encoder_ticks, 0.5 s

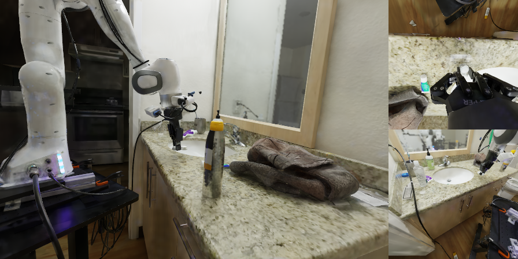R joints -24 0 -18 -152 7 161 -19, 348 -312 45, 14 -7 -99, 51 86 1, 31. Camera -241 -822 242, 80 58 -15, 59 -80 5
1779,2047,1839,323,2128,3876,1830,31

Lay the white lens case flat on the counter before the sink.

1782,2086,1846,318,2186,3931,1780,4
